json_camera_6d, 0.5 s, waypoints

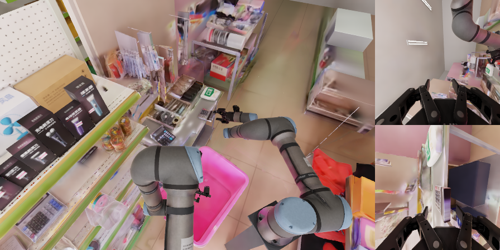R 221 -77 1511, -81 -10 58, 36 69 62, 77. L 54 126 861, 30 -93 20, 14 25 96, 66. Camera 1186, 0 -61 -79
{"right": {"position": [0.221, -0.077, 1.511], "rotation": [0.465, -0.714, 0.524, 0.364, 0.694, 0.622], "gripper": 0.077}, "left": {"position": [0.054, 0.126, 0.861], "rotation": [0.945, 0.259, -0.201, 0.136, 0.247, 0.959], "gripper": 0.066}}

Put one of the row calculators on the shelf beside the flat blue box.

{"right": {"position": [0.180, -0.088, 1.535], "rotation": [0.471, -0.700, 0.536, 0.347, 0.706, 0.617], "gripper": 0.077}, "left": {"position": [0.060, 0.128, 0.860], "rotation": [0.941, 0.265, -0.212, 0.147, 0.245, 0.958], "gripper": 0.065}}
